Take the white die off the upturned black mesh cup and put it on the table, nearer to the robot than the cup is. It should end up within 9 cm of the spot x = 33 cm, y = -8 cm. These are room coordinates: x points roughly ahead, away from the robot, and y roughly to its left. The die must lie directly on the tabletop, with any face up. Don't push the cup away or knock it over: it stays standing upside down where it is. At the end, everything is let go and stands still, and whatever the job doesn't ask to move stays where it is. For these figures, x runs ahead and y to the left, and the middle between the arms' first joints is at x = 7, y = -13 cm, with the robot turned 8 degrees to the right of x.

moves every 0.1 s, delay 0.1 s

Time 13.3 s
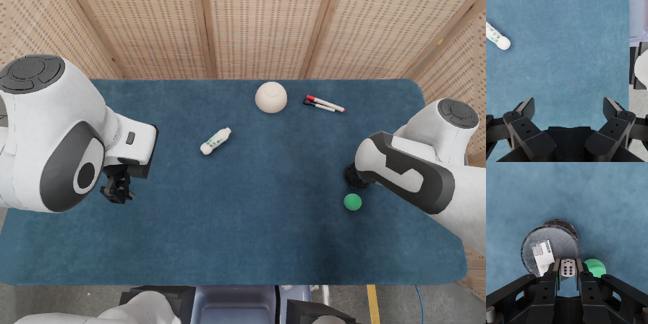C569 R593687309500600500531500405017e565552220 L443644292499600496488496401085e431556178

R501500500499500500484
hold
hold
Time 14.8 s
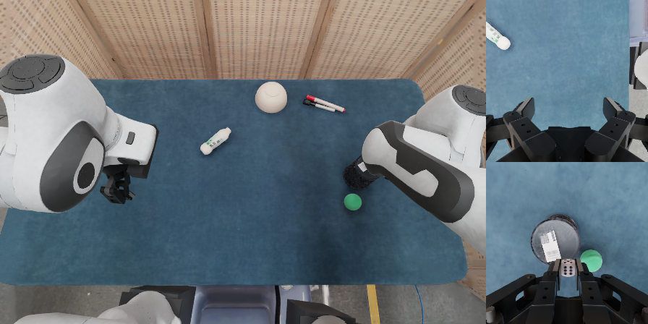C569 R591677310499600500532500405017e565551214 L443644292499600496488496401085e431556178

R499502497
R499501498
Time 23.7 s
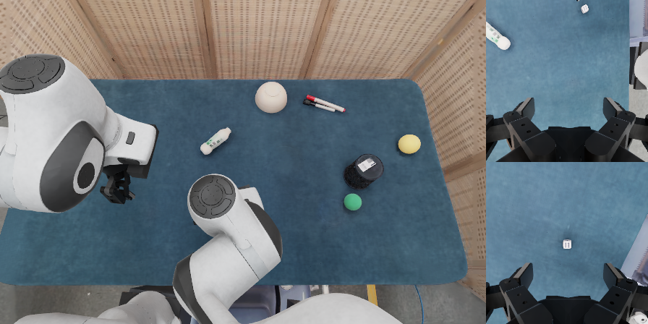C569 R489682271500600500531500405085e549549198 L443644292499600496488496401085e431556178

hold
hold
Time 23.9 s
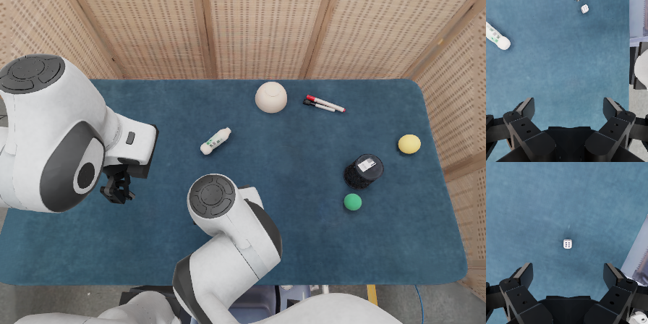C569 R488681271500600500531500405085e549549198 L443644292499600496488496401085e431556178

hold
hold
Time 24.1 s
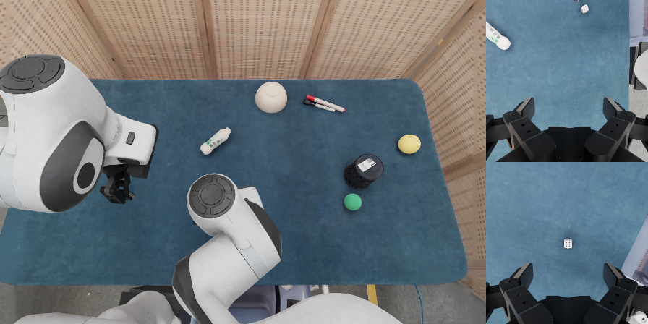C569 R488681271499600500531500405085e549549198 L443644292499600496488496401085e431556178

hold
hold
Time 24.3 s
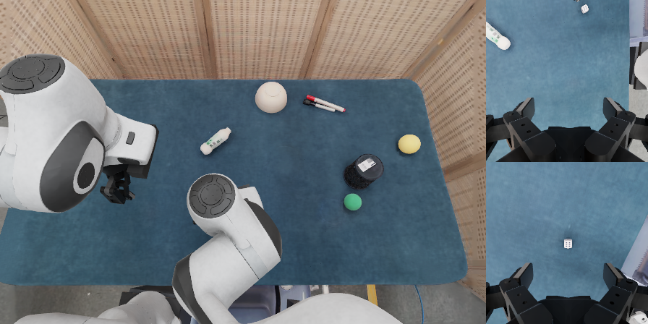C569 R488681271499600500531500405085e549549198 L443644292499600496488496401085e431556178

done
